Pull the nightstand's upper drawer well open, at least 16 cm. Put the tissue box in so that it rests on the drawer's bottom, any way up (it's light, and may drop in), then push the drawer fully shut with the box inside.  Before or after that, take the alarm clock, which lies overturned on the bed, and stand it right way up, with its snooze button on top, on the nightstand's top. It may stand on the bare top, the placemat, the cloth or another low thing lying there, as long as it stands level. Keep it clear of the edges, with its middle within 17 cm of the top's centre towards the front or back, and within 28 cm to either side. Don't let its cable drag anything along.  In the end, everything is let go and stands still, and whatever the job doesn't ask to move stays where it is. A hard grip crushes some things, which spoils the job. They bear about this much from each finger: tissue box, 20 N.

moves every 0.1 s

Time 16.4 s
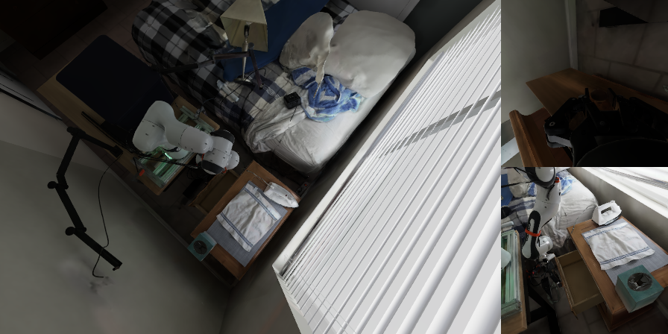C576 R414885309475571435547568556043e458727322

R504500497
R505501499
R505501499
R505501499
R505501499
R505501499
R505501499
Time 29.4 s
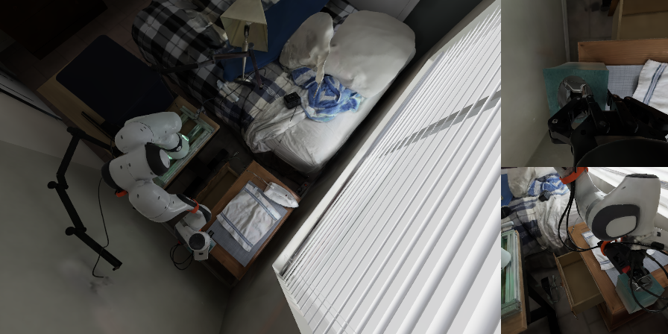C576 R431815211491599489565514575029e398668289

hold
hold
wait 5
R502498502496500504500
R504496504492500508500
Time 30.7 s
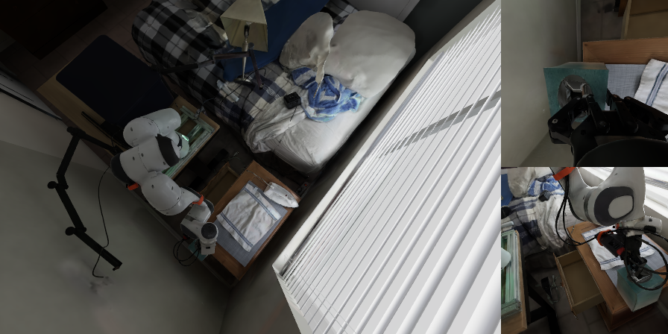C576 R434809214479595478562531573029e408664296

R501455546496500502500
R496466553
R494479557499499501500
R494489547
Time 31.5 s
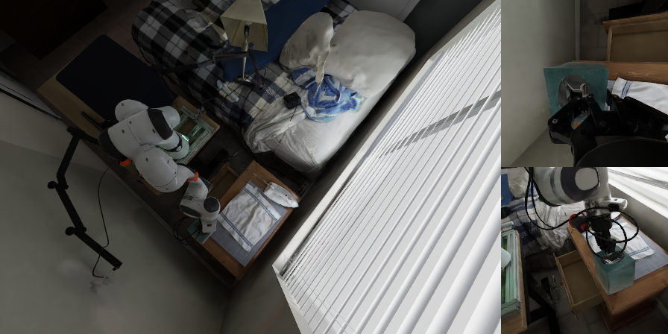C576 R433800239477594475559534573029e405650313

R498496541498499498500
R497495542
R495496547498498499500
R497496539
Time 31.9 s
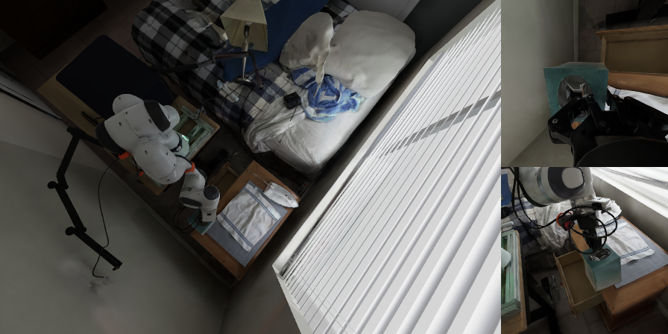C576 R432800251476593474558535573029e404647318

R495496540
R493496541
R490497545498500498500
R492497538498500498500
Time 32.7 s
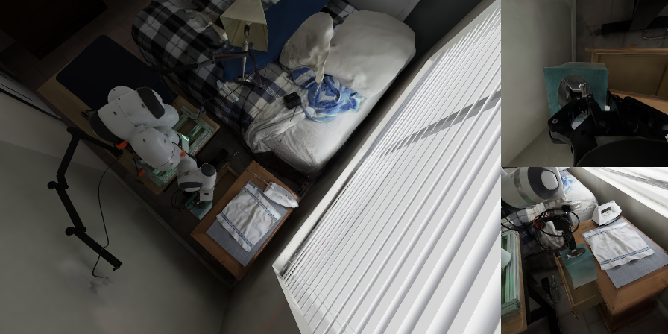C576 R426803273475592471557538573029e401643326

R496511528498500497500
R499512521498499497500
R501514516498499496500
R501516514499499497500
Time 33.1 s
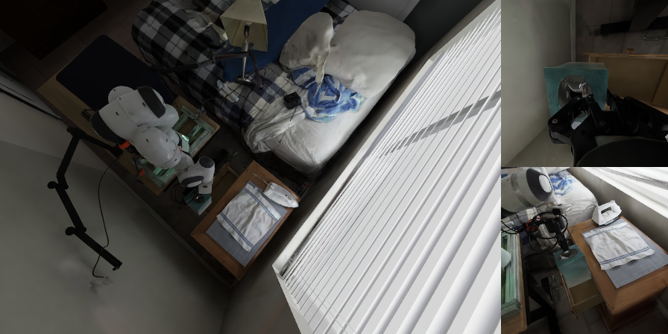C576 R424806280477592468557540572029e401643326

R502517512
R502516511
R504515509501500498500
R504514508
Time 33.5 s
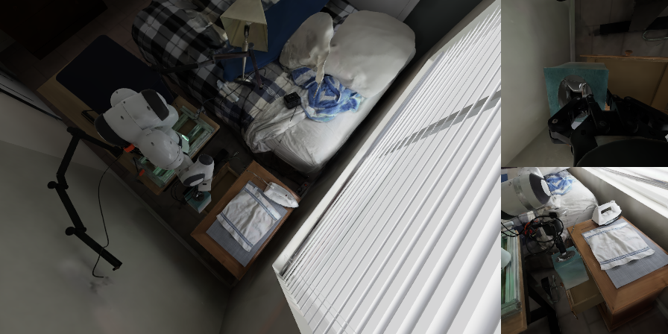C576 R422809284477591466557541572029e404644324

R505513507500500497500
R505513507
R506511505
R507509504
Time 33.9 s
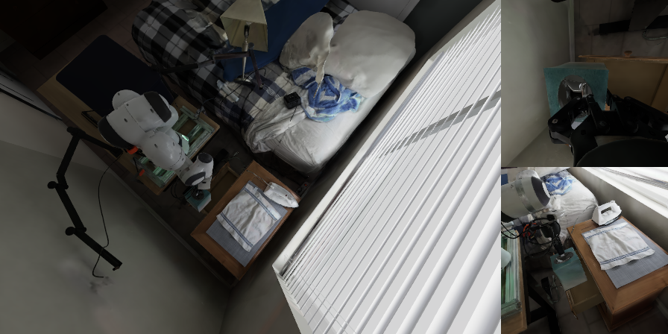C576 R422811286478591465558541571029e406645323

R508507502
R508506501
R508506500
R508505500
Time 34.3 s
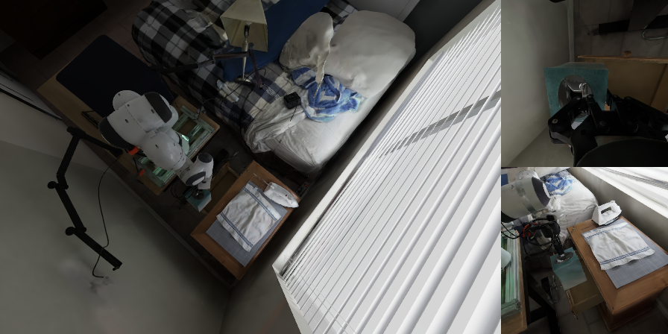C576 R422811286478591466558541571029e406646323

R507505500
R505504500
R503503500
R502502500
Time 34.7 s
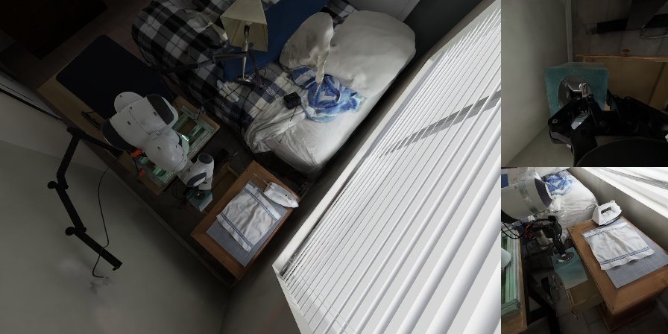C576 R423813286479592466558539572029e408647321

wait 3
R499498500
R499498500
R499498500
R499498500
R499498500
R499498500
R499498500
R499498500
R499498500
R499498500
hold
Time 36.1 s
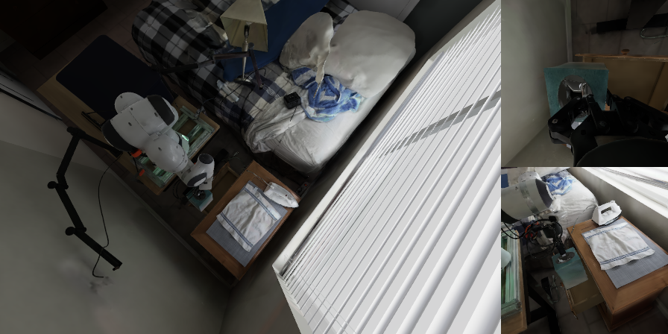C576 R424813286479592467558539572029e408647321

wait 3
R498500501
R498500501
hold
hold
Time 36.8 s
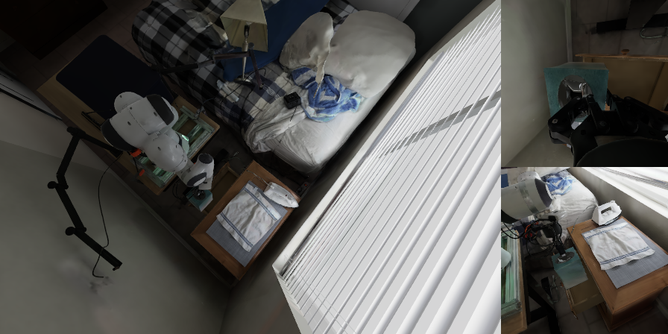C576 R424813286480592467558539571029e408647321

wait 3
R500515501498498499500
R500530503496497497500
R500532503496498497500
R503544502496499497500
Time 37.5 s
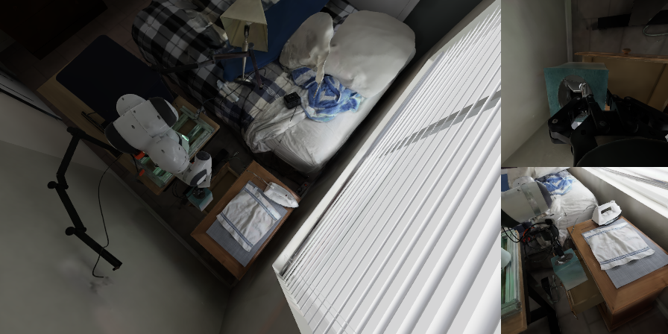C576 R423815287483591463557540572029e409648320

R507552500496499496500
R508547499496499496500
R509553500497499495500
R510557500496498494500
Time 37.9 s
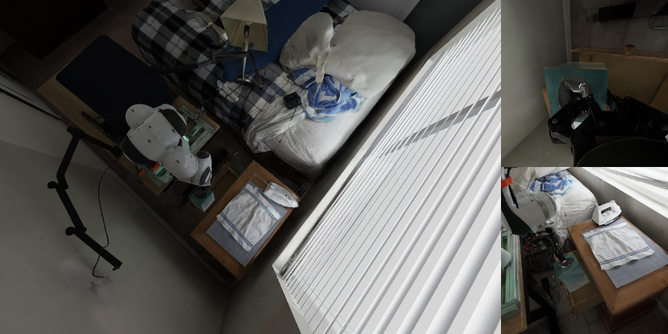C576 R424826287488589457556542572029e418657312

R509549500497499495500
R510553501498499495500
R512557501499499494500
R511549500499499495500
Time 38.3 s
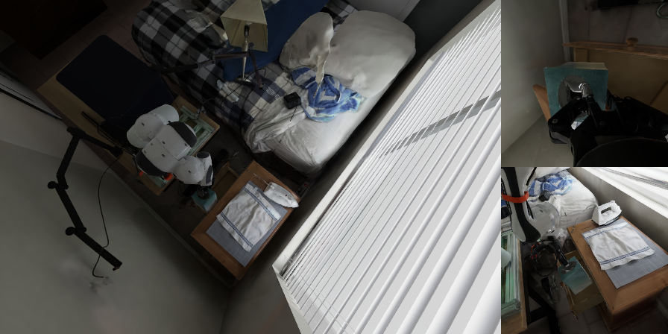C576 R426836286494588453556542572029e424667304

R511553500501500496500
R512557500501500496500
R511549500502501497500
R512554500503501497500
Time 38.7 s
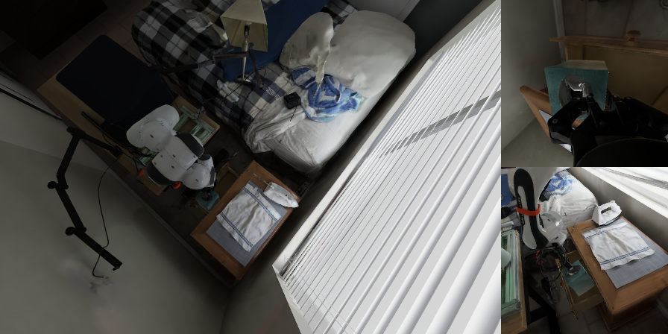C576 R429846285498588452556541572029e428677298

R512557500505502498500
R510550500505502498500
R509551500507503499500
R507550502509503500500
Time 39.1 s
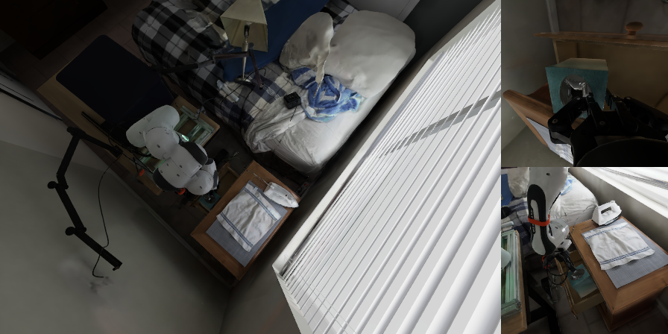C576 R433855283499588453557539572029e430685294

R507548504510502500500
R506542505510501501500
R503539506510501501500
R502535507510501501500
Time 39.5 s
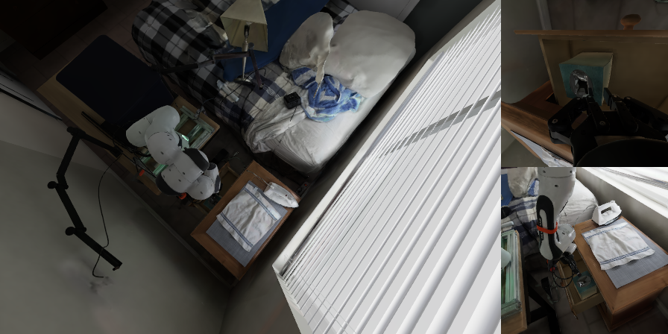C576 R436864282498591459560533573029e430693290

R500532507509501502500
R499530507509500502500
R498529508508500502500
R497528508508500502500
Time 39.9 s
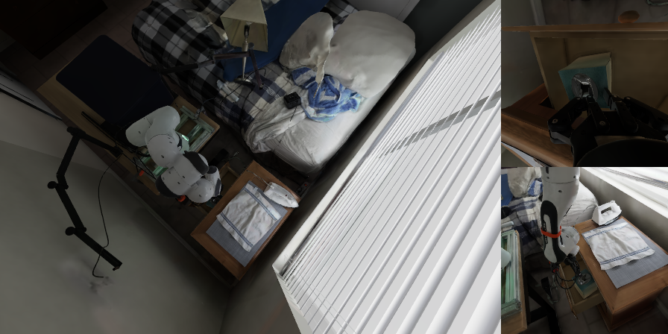C576 R437866281498593464560530574029e428696288

R497530508508501502500
R498531508507501502500
R498531508506501503521
R497531508505500503521
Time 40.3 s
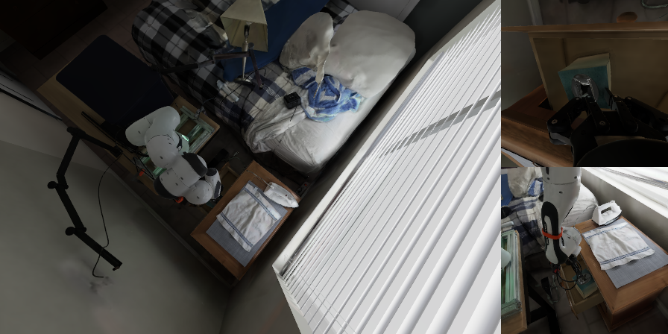C576 R437867281498594467561527575036e427696287

R497531509504500503519
R497531511504500502509
R496531511504500503500
R496531511504500503500
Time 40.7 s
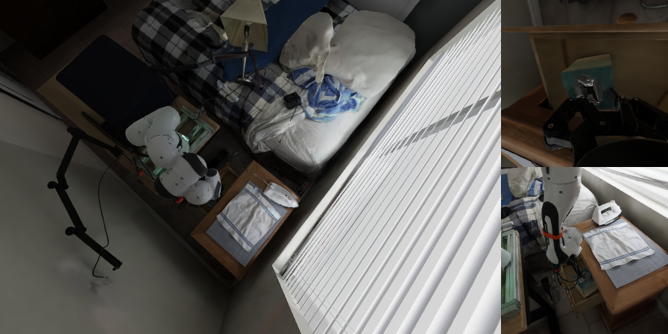C576 R437867281498595468561527575050e427696287

R496531511504500503500
R495531510503500503500
R495531510503500503500
R495531510503500503500
R495531510503500503500
R495531510503500503500
R495531510503500503500
R495531510503500503500
R495531510503500503500
R495531510503500503500
R495531510503500503500
R495531510503500503500
R495531510503500503500
R497515505502500501500
R500500500500500500500
R494484511497501506500
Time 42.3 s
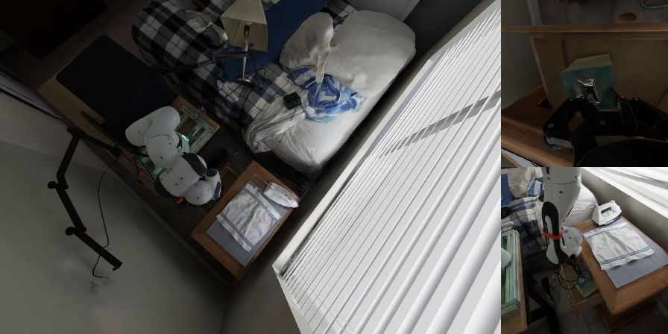C576 R438866280498595468561527575050e428695288

R487468522493501512500
R479463533489502519487
R475461539486501522487
R466468537486502523469
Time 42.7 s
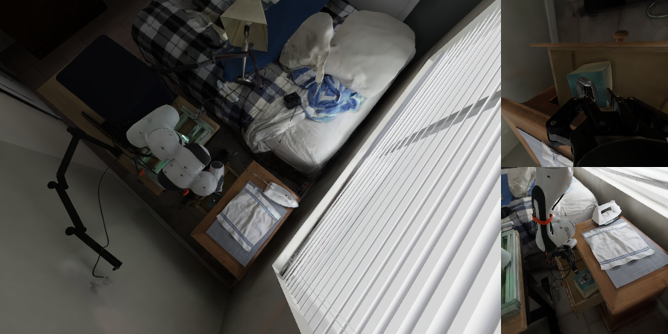C576 R435859286486591461560539570038e432689294

R457476533488502523479
R456484525491503519480
R451492519495504517473
R449498517497505516483
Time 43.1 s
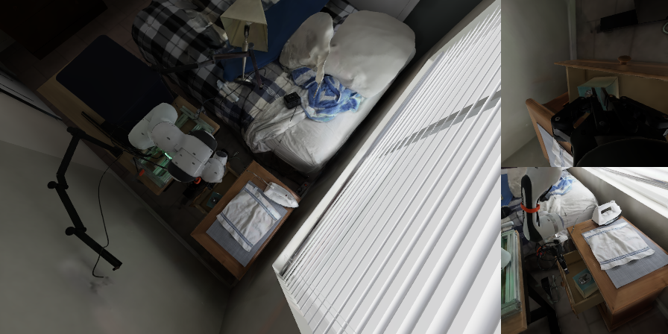C576 R424852295467582453552558563011e440686305

R449501516498506515484
R449512515498504512494
R451523515497502510500
R454529513497501509500
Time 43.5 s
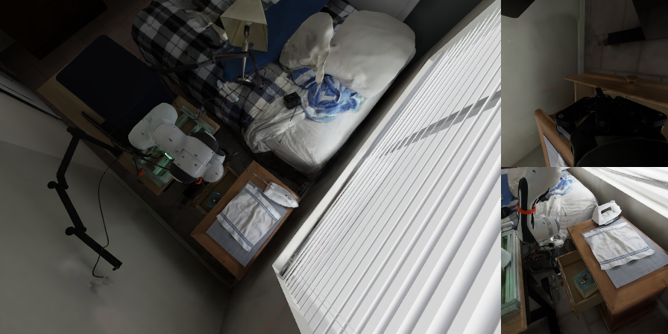C576 R413852298458577453549563560000e441688304

R464541507494498504500
R476551499492494499500
R485554494491492495500
R497552488491490493500
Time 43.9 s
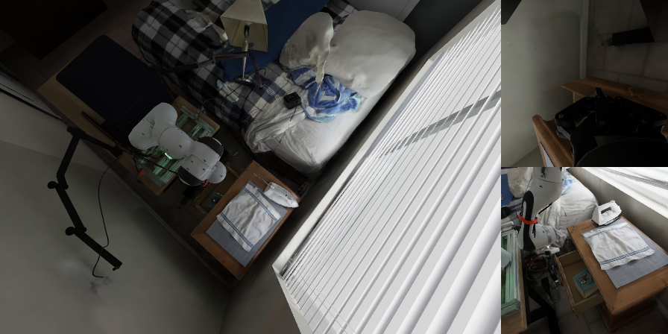C576 R405861298460574447546567558000e445700304

R506547484491489492500
R517537477491489491500
R525529474491489491500
R529523471491489491500
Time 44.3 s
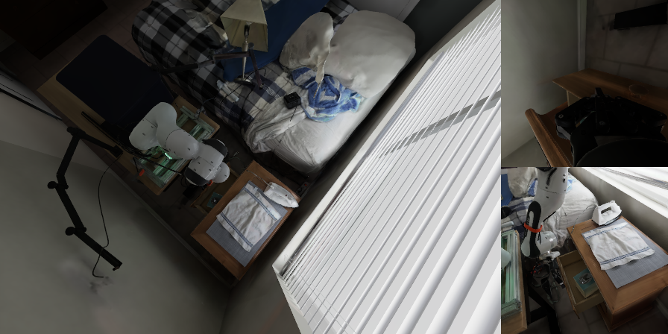C576 R410869293471573438546567558000e449709305

R537520466490487490500
R543519462489486489500
R545518462489486489500
R535517470492489491500
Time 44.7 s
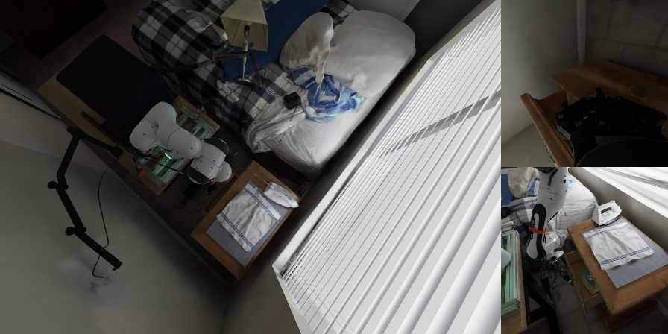C576 R421871284485569429546568557000e450711307

R534518472492489491500
R534519472492488491500
R529518475493489492500
R532519473492488491500
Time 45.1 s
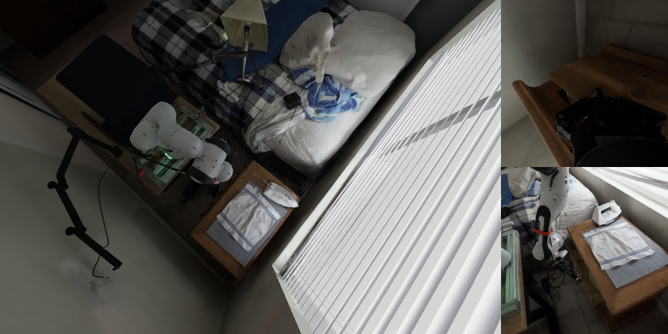C576 R429872278495566425546568557000e451713308

R534519473492488491500
R532519474493488491500
R530519476493489492500
R526519480494490493500
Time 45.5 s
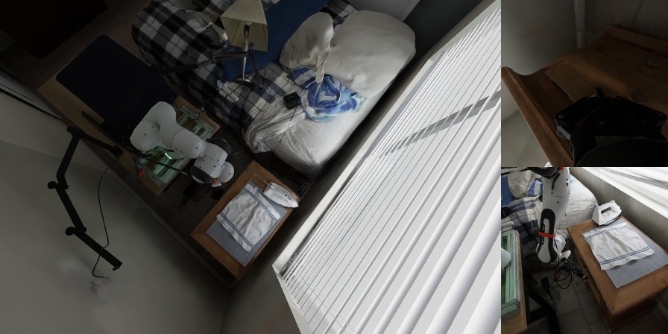C576 R438873270507561421546568557000e452716309

R522518483495491494500
R518518487496492495500
R512516491497494497500
R510516493497495497500
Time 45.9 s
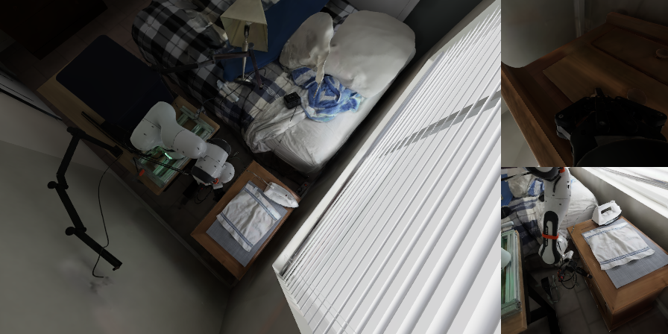C576 R444874266514557419547568556000e452719310

R509515494498495497500
R509515494498494497500
R509515493498494497500
R510515493497494497500
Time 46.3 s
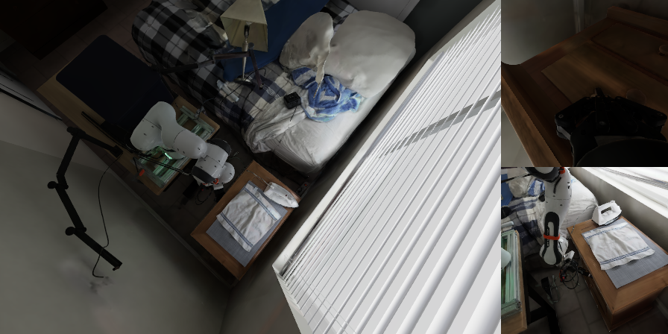C576 R445875264517556419546568557000e452720310

R510515493497494497500
R510514493497495497500
R510513493498495497500
R510512494498495497500
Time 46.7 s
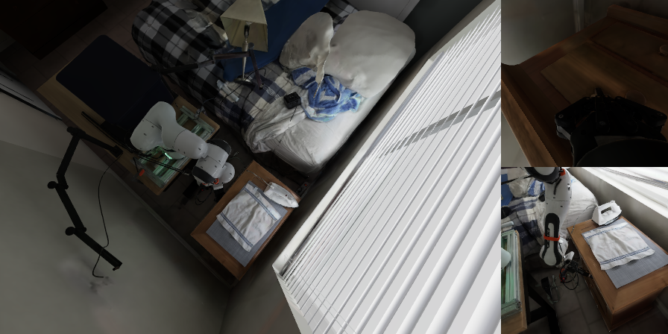C576 R445875264518556419546568557000e452722310

R510511494498495498500
R510511494498496498500
R510511494498496498500
R510511494498496498500
R510511494498496498500
R502505505500499501500
R494500517503503504500
R485495528505507507500
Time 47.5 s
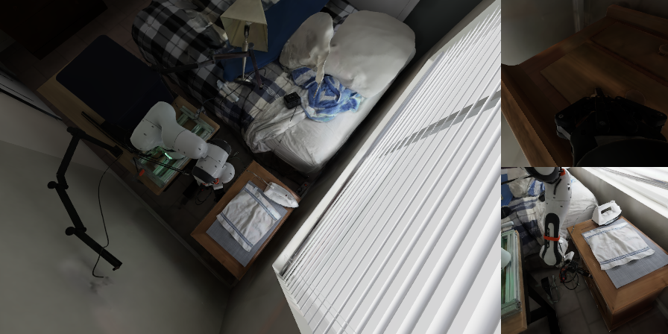C576 R445875265516556419547568556000e452721310

R485495528505506507500
R483490536507506506500
R483486542509506504500
R481483548511508504500
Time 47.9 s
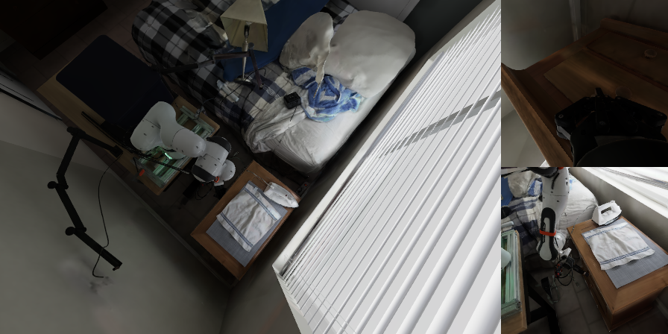C576 R444872274510561421549566557000e453715311

R483486539509506503500
R488484539509505500518
R492483540509505497518
R494481545510505494515
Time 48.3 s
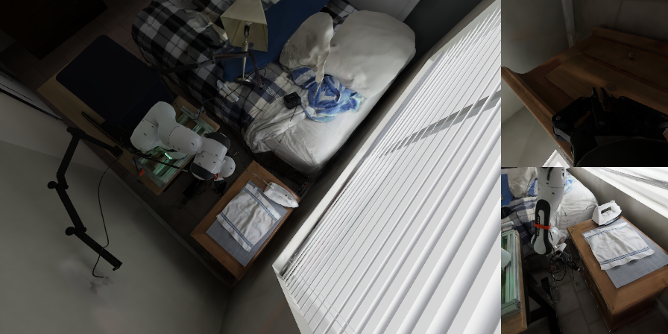C576 R444868283509566425551561560013e453709312

R494484538508505495505
R498477545510505493520
R502470552511504490520
R507461560512503488540e487455500
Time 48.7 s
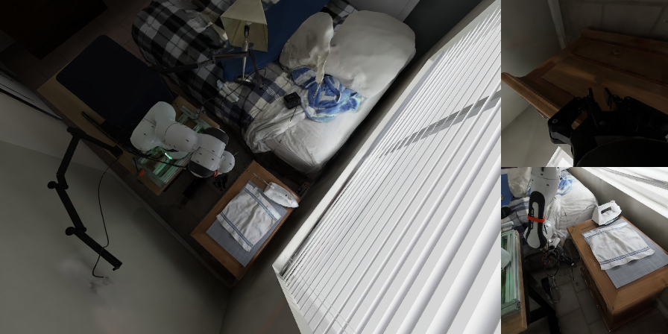C576 R447861297513572431559550563033e451699314

R511454563512502487531e482450499
R516448560511499487540
R518444554510497487533
R521443550508495487531
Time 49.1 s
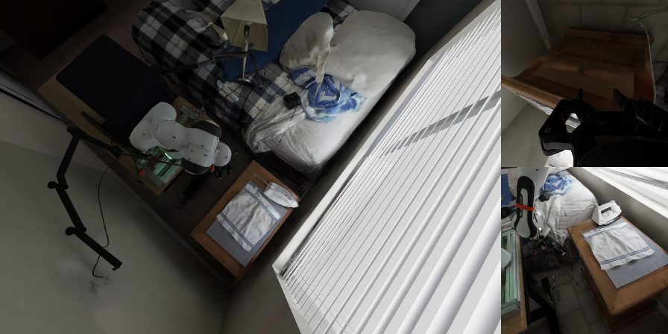C576 R454847314523576440564535569071e447685315

R524442549507493488521e475448511
R528442549505491488512e474450512
R530443548504490489500
R531446545503488490500
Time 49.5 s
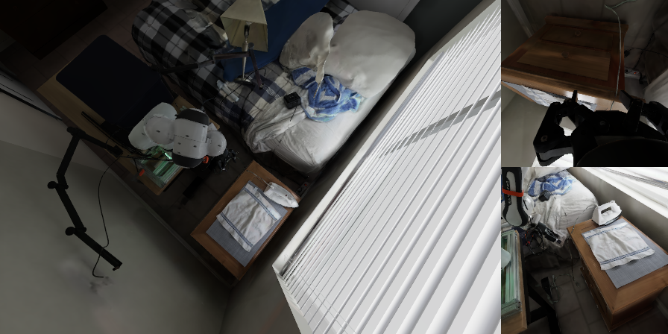C576 R465830329539575447560523576087e440671319

R533448545502486491500
R534450548501484493500e476460528
R535452552500483494500e476464529
R531461549500484497500
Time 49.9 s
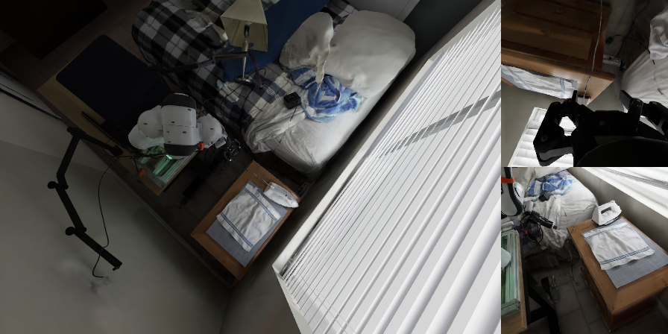C576 R478815342555570454549517585087e434661325

R526469544500486498500
R522475541500488499500
R514484531501492500500
R514486534501491501500
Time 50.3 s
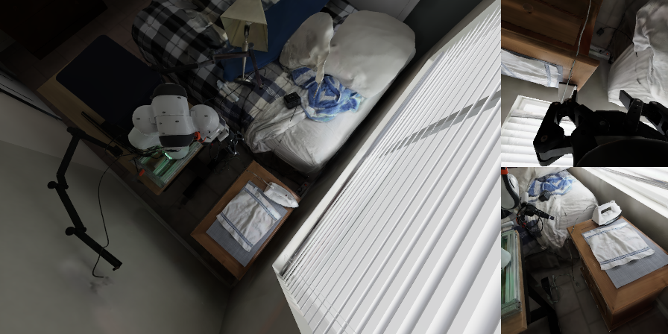C576 R485807351562567460540517590087e430656330

R517487539500490501500
R521485545500489501500
R519488540501492501500
R520489543501491501500
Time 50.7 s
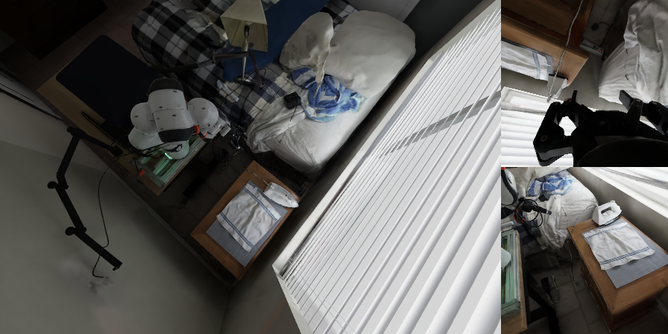C576 R490802360567565465530519594087e429653334

R521489546501491501500
R523489551500490501500
R519492544501492501500
R520493546501492501500
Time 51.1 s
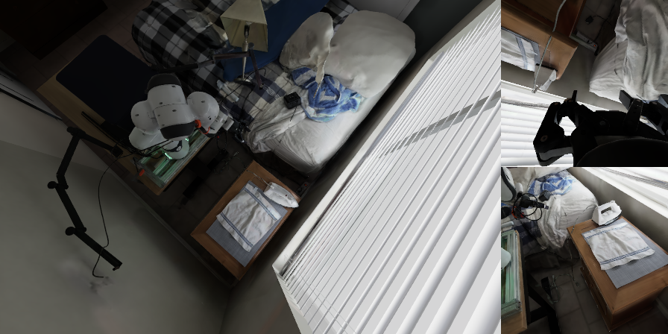C576 R495799369571564470522520595087e429653337

R520494548501491502500
R522495553500490502500
R518498546501492502500
R518501548501492503500
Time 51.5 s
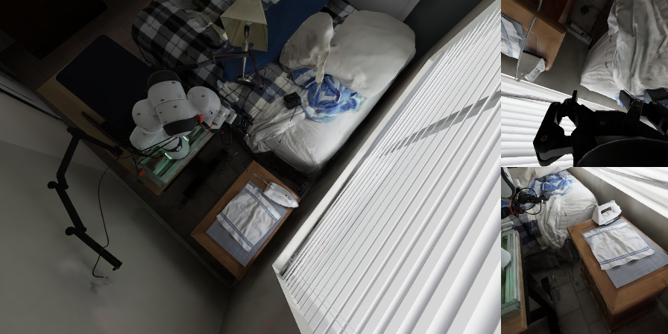C576 R501794380576561476513523597087e430653340

R519504550501492503500
R522506555501491504500
R518509548502494504500
R519512549501494504500
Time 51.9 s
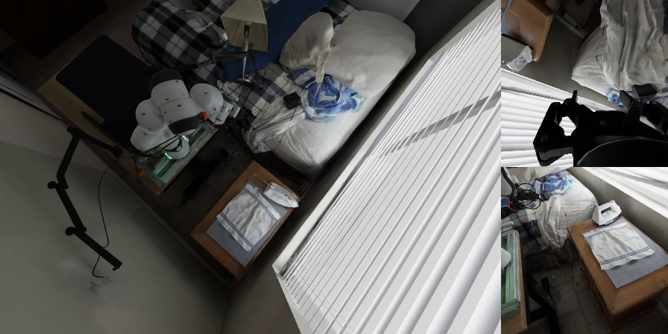C576 R506792389578559481505525597087e432654342

R520514550501493504500
R524516553500492503500
R520516544500494503500
R522520544499494503500
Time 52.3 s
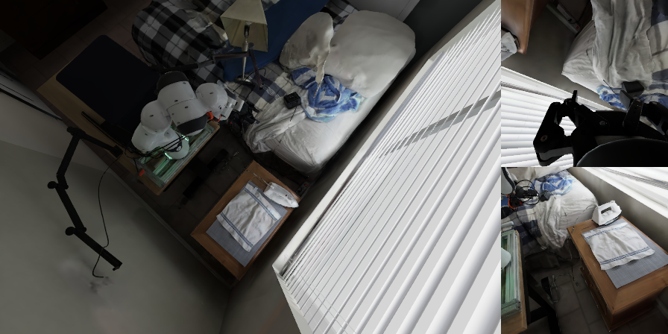C576 R513791401579559486497526596087e437659344

R524523545499493502500
R527524549498492502500
R522524542499494502500
R524527542499494502500
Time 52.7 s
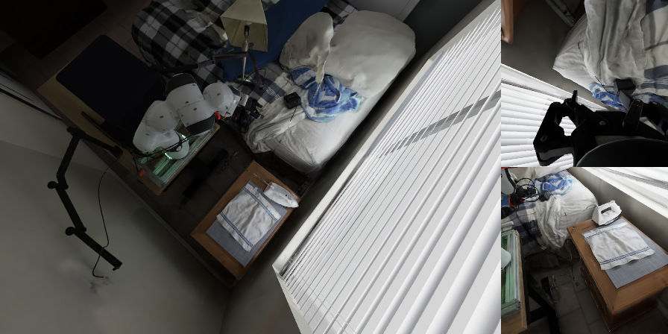C576 R519793411581558490491529595087e443664346

R526530543499493501500
R529532547498492501500
R523531539499494501500
R524535540498494501500
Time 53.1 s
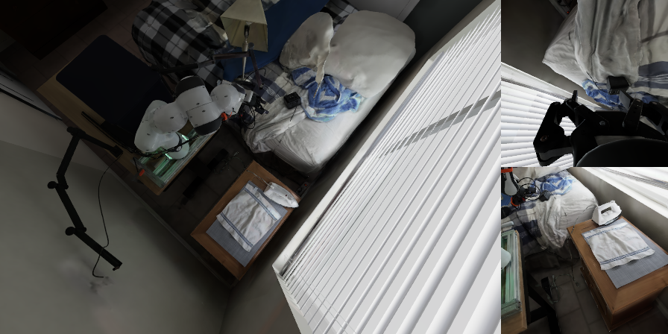C576 R526795420582557494485531594087e448671349

R526537540498494501500
R529540543497493500500
R523537537498495501500
R523541537498494501500
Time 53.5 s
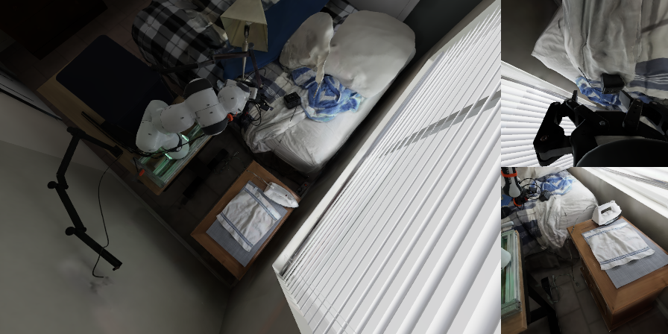C576 R533799428584555497481533592087e453678352

R525544537498494500500
R527546538497494500500
R522544533498495501500
R519544532498495501500
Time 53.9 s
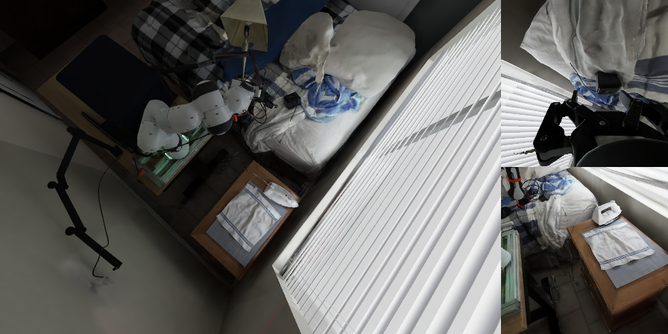C576 R541804435585552499478537590087e457687357

R516543529499495501500
R514541526499495502500
R511539523499495502500
R508537521499496502500
